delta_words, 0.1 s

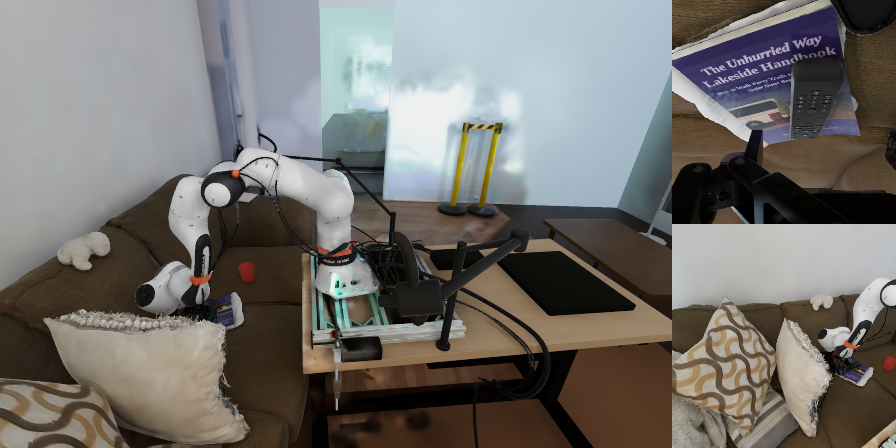R -568 887 1036, 7 76 65, -100 8 1, 89. Camera 992, 0 43 90, 100 0 0

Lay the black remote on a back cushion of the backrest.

R left 1 down 10 away 6 tipnear 1
